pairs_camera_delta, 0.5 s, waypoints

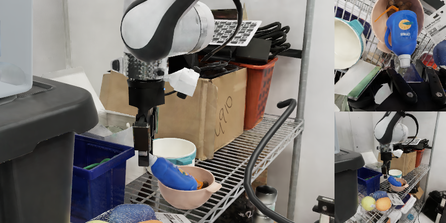R -44 94 861, -1 96 27, -12 27 -96, 48. Camera 451, 0 -95 -30

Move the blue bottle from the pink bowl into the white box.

position x=+1 y=-1 z=-1 rotation rx=+0.0 ry=+0.2 rz=-0.1 grip=-4
